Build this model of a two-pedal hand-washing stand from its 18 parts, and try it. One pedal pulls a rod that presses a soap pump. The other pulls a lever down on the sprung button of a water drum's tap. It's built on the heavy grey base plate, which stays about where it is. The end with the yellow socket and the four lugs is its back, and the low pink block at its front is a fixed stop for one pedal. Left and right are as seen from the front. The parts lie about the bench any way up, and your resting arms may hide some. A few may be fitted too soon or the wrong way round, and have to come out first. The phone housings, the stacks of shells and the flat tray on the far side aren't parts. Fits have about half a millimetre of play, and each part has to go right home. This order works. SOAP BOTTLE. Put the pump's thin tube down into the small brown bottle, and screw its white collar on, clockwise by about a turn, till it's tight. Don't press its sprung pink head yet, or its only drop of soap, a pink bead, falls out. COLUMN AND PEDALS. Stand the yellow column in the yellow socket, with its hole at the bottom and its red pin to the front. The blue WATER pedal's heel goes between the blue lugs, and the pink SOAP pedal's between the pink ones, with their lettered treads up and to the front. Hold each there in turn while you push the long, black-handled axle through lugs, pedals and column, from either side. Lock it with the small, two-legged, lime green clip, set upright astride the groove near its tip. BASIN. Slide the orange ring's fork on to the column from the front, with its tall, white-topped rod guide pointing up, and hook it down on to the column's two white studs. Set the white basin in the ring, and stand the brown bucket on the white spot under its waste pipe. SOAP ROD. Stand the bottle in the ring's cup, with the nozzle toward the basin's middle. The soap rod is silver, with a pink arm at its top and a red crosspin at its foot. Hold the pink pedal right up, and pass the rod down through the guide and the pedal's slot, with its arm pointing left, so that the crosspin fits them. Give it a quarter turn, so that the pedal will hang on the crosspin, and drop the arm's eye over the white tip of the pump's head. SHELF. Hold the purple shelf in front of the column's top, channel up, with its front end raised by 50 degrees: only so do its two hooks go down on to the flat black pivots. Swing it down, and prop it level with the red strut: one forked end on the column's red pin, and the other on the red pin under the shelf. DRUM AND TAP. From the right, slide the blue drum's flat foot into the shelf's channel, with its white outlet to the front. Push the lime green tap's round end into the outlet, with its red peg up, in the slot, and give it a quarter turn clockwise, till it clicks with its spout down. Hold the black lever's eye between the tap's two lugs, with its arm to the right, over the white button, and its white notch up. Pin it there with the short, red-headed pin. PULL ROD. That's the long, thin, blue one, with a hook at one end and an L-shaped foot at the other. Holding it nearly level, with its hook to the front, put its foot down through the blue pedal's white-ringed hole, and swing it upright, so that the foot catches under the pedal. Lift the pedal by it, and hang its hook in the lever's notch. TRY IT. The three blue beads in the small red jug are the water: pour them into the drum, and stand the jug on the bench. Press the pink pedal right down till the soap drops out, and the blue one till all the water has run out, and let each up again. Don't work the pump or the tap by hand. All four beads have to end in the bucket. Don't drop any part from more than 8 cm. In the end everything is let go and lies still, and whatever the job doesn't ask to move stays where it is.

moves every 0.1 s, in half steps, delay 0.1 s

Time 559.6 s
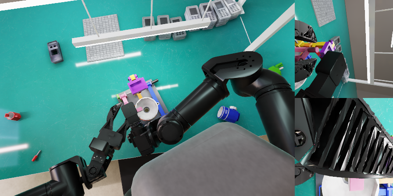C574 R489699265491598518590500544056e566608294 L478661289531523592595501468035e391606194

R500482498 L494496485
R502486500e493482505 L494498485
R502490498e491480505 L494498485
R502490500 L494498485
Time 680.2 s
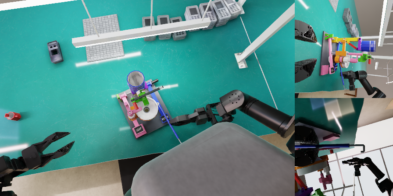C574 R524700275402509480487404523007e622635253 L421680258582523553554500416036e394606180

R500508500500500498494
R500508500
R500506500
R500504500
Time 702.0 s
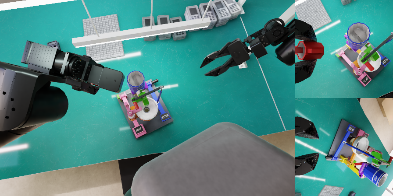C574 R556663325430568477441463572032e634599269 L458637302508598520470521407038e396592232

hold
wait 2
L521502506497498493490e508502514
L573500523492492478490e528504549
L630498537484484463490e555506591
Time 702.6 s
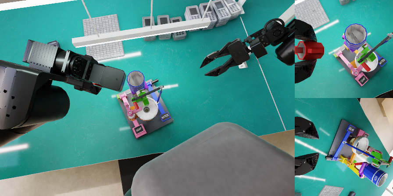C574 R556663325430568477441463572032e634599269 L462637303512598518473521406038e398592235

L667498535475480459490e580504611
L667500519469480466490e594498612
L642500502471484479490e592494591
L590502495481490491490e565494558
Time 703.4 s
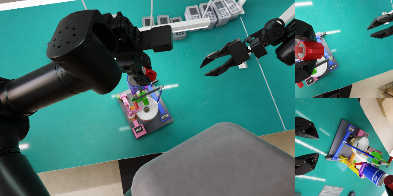C574 R556663325430568477441463572032e634599269 L501637307538592499494501400038e418593259

hold
L500504500498500486490
L500506500497500469490
L496510499497500461490
L496510499497500459490
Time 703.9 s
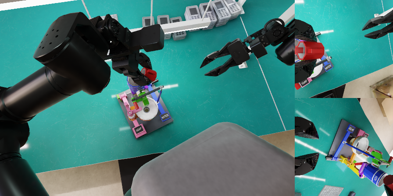C574 R556663325430568477441463572032e634599269 L502637307551586498493502400038e414599255

L494506499497498461490
L492502501497498461490
L491500503497498461490
L489502502494498462490
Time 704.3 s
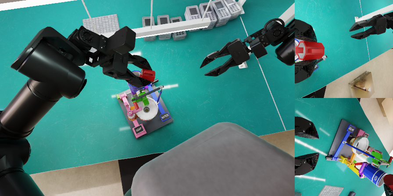C574 R556663325430568477441463572032e634599269 L502637307573568496493502400038e409612243

L489498502494500462490
L487494502496498463490
L487496502496498467490
L487496502497498471490
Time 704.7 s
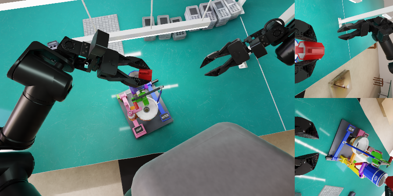C574 R556663325430568477441463572032e634599269 L500636307589546495493502400038e407620235

L490496500497500471490
L492496499497500471490
L492496501497500471490
L492496501497500471490
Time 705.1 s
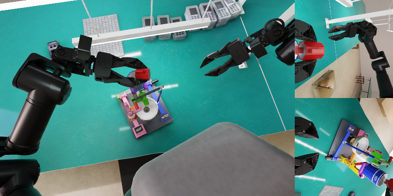C574 R556663325430568477441463572032e634599269 L499634307596527494493502400038e409627230

L492498501497500473490
L492498501496500475490
L494500501498500486490
hold
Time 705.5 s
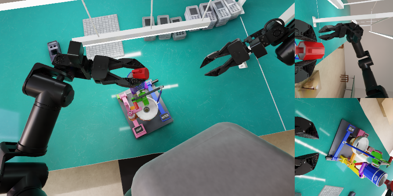C574 R556663325430568477441463572032e634599269 L497633307599509493493501400038e412632228

hold
hold
hold
hold
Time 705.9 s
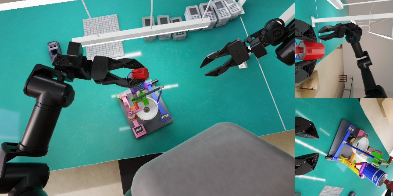C574 R556663325430568477441463572032e634599269 L497633307599508493493501400038e412632227

hold
hold
hold
hold
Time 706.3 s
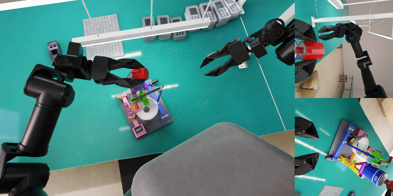C574 R556663325430568477441463572032e634599269 L497633307599508493493501400038e412632227

L500502498505500505490e494494501
L497504495519502521490e480478501
L491508492540504541490e462454499
L482504489558508553490e448432495
L473506481568512563490e440418486
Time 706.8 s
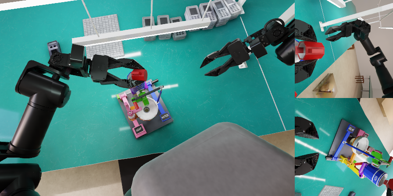C574 R556663325430568477441463572032e634599269 L496635306596529496490520403038e407626227

L461506477574516568490e439408475
L457502468576522566490e443404464
L454500464571524561490e449408455
L457500458561526555490e460418448
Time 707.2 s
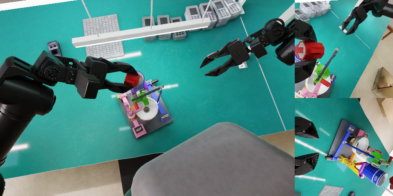C574 R556663325430568477441463572032e634599269 L487636302572568513461556427038e396609222

L462500459549524545490e470432450
L472500463537520533490e481450456
L482500475521512520490e489470470
L494500489507504507490e496488489
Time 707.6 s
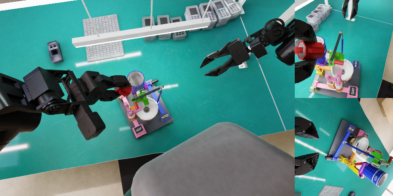C574 R556663325430568477441463572032e634599269 L480636295554580528434560455038e390597213

hold
hold
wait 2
L498506502500498502490e500500500
L487524506499496506490e500502498
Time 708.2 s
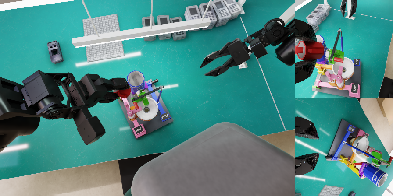C574 R556663325430568477441463572032e634599269 L480637294552580528432559456038e390595212

L474550508498494512490e501504496
L458576509497490518490e499506494
L446596507496486522490e500508490
L437610501496486524490e500508490
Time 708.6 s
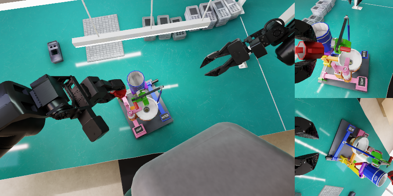C574 R556663325430568477441463572032e634599269 L473648297542585532429552453038e390596211

L430620492495488528490e500510488
L420628484495486532490e500512488
L415628473495488532490e500512486
L415622463497492532490e499510482
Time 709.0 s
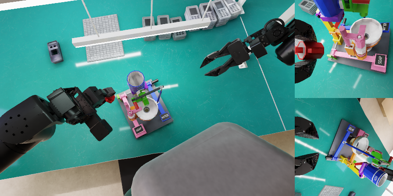C574 R556663325430568477441463572032e634599269 L457671297519592534425536445038e390598209

L416614457498494532490e499510482
L424604448500496533490e501510482
L431594443501500531490e501510482
L441582439500504526490e501508480
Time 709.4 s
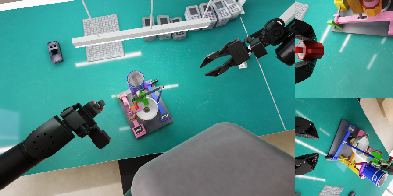C574 R556663325430568477441463572032e634599269 L440692291495593537420519443038e390600205

L449570441502504525490e501506482
L459558444503504521490e501506482
L471548444501508516490e501504484
L478536452502508514490e501502484
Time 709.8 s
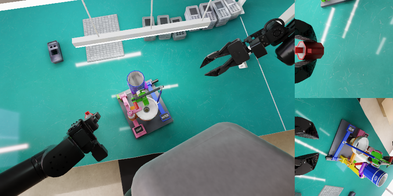C574 R556663325430568477441463572032e634599269 L430704281481589541415506447038e390601202

L485528459502506511490e500502488
L489520468501504506490e499502492
L494514479e501500494
L497504493e500502498
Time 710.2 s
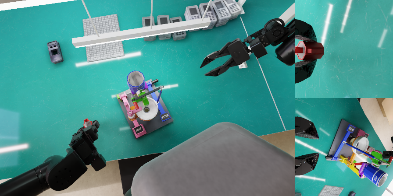C574 R556663325430568477441463572032e634599269 L427709274477587544413501451038e390602200

hold
hold
hold
hold
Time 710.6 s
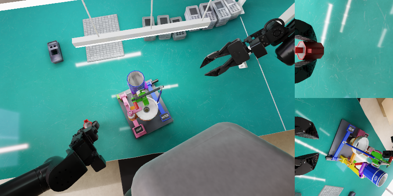C574 R556663325430568477441463572032e634599269 L427709274477587544413501451038e390602199

L498504500
L498510500
L500512500
L502512498
L503512496
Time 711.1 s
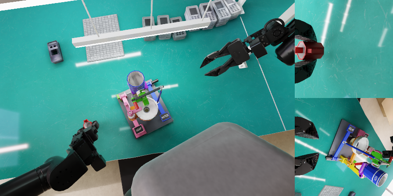C574 R556663325430568477441463572032e634599269 L427710274476587544413501451038e390602200

L503512496
L502510498
L502510498
L502508498
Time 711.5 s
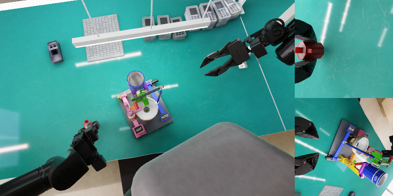C574 R556663325430568477441463572032e634599269 L427712274476587544413501451038e390603200

L503508496
L502508498
L502510498
L502510498
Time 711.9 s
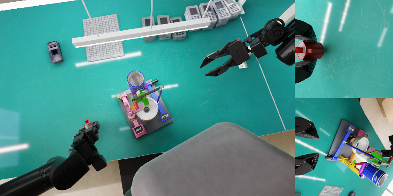C574 R556663325430568477441463572032e634599269 L427713273476587544413501451038e391604201

L502510498
L502510498
L502508498
L502506498
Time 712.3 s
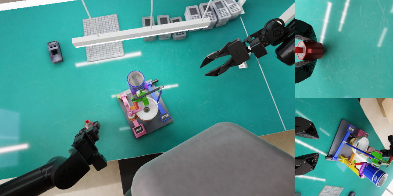C574 R556663325430568477441463572032e634599269 L427715274476587544413501451038e391605201

L502504498
L502502498
L502502498
L502502498
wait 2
L500500500500500500525
L500500500500500500525
L500500500500500500522
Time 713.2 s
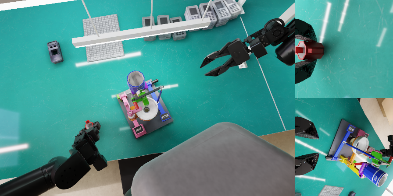C574 R556663325430568477441463572032e634599269 L427715273477587544413501451045e391605202

L500500500500500500509
L503488496
L504478490
L506472487
